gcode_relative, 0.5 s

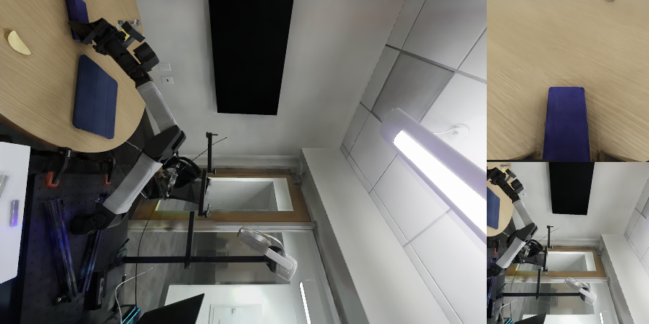R 631 7 16, 73 26 -64, 34 -94 -1, 74. Camera 151 629 532, 7 -100 3, 1 3 100

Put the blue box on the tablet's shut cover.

G91 G1 X0.1 Y0.6 Z-1.8 A0.0 B0.0 C0.1 S64.8
